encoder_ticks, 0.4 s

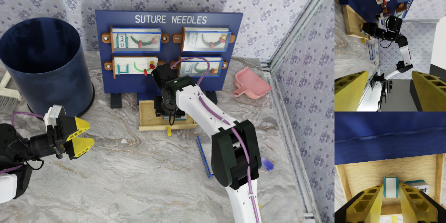R joints 25 135 114 -54 7 25, 476 -103 32, 27 -1 -96, -3 -100 0, 29. L joints -5 88 28 62 70 -92, 307 130 198, 29 -96 0, 1 0 100, 85. Camera -1 2 841, 51 -11 -85, -4 -99 11
2333,3589,3344,1433,2124,2334,29,1994,3052,2364,2749,2846,1005,85

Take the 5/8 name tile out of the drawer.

2335,3571,3362,1389,2122,2336,14,1984,3039,2356,2740,2840,1043,84
